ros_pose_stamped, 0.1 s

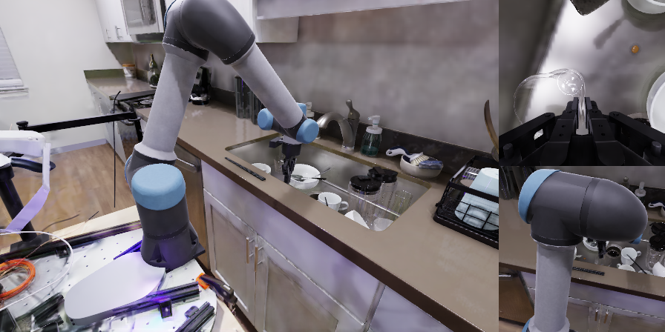R 523 56 -69, -13 -6 -99, 90 42 -15, 7. Camera -141 -517 426, 56 70 -45, 78 -63 0
pose: {position: {x: 0.5234, y: 0.0564, z: -0.0686}, orientation: {x: -0.535, y: -0.841, z: 0.062, w: 0.039}}
gripper: {position: 0.0072}

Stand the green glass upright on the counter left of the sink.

pose: {position: {x: 0.5247, y: 0.0566, z: -0.0046}, orientation: {x: -0.535, y: -0.842, z: 0.061, w: 0.038}}
gripper: {position: 0.0000}
